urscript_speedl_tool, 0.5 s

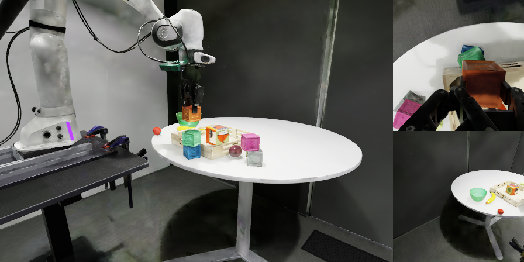R -21 160 920, 0 100 0, -54 0 84, 48. Camera 355, 0 26 97, 100 0 0

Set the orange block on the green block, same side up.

speedl(in_tool([0.002, 0.002, 0.046, 0.01, 0.05, 0.00]), a=5)
rq_move(232)
